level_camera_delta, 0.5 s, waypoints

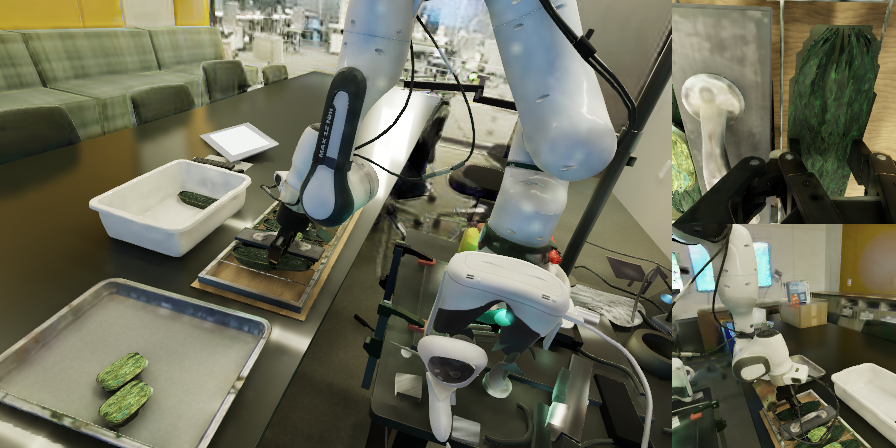R -75 533 726, -25 97 8, -27 1 -96, 38. Camera 586, 6 50 86, 99 -12 0

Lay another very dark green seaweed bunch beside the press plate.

R492509501500501501463
